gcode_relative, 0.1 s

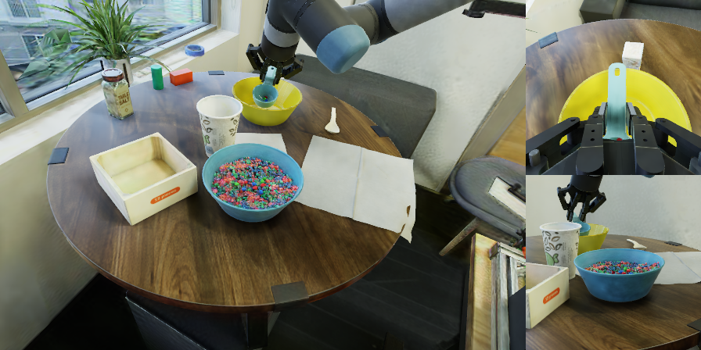R 754 -125 101, 32 -43 -85, -91 -39 -15, 21. Camera 428 516 417, 32 -67 -66, -86 -51 10

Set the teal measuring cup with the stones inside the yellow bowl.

G91 G1 X0.1 Y0.4 Z-4.1 A0.0 B0.0 C0.0 S0.3
